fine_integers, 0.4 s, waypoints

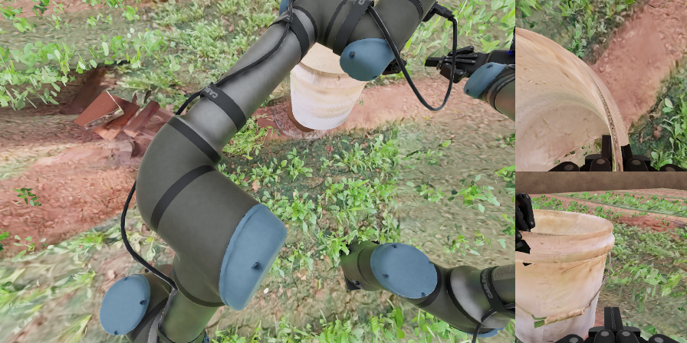R 529 -552 315, 60 74 -31, 78 -63 0, 1. L 519 -377 317, 29 -29 -91, -74 -67 -3, 9. Camera 70 -10 775, 37 -1 -93, -11 -99 -3
52890,-55218,31501,-19850,-9457,-14406,52,51868,-37690,31719,26770,-12060,5902,915

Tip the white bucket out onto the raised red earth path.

52879,-55211,31475,-19849,-9468,-14398,4,52082,-37615,30506,26855,-12106,5787,4965
